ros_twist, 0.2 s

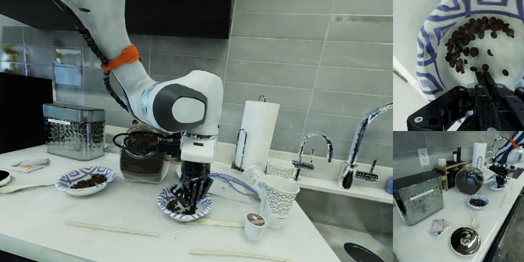R 585 -94 15, 0 0 -100, 97 -25 0, 6. Camera 267 -280 301, 84 51 -18, 54 -84 11

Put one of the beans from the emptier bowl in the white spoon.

twist: {linear: {x: 0.001, y: -0.001, z: 0.010}, angular: {x: 0.02, y: 0.01, z: 0.00}}
gripper: {position: 0.000}
